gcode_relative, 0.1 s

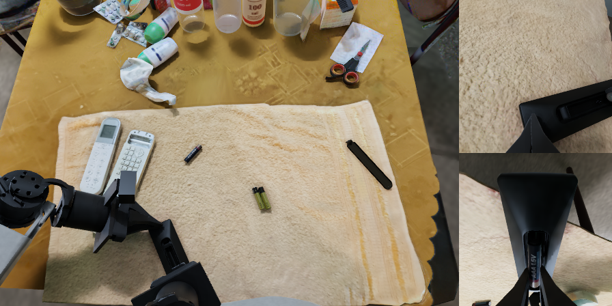R 325 147 39, 31 18 -93, -50 86 0, 10. L 411 202 25, -6 -78 -63, -93 -19 32, 0. Camera 338 41 584, 35 6 -93, 5 -100 -5

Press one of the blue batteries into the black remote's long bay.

T1 G91 G1 X-2.4 Y0.3 Z-1.3 A0.0 B0.2 C0.1 S24.7
